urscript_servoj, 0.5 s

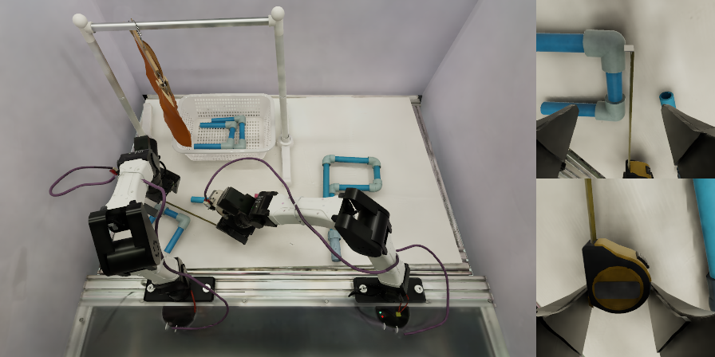R joints 68 121 87 -29 2 2, 177 134 36, 19 42 -89, 91 -42 0, 54. L joints 13 85 59 -55 -12 -52, 250 373 87, 9 23 -97, 92 -40 -1, 85. Camera -164 49 967, 49 0 -87, 0 -100 0
servoj([1.1902, 2.1061, 1.5200, -0.5020, 0.0263, 0.0435]) # right
rq_move(94) # right
servoj([0.2272, 1.4823, 1.0230, -0.9627, -0.2070, -0.9157]) # left
rq_move(3) # left

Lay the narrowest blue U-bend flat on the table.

servoj([1.1896, 2.1161, 1.4950, -0.4948, 0.0273, 0.0425]) # right
rq_move(166) # right
rq_move(2) # left
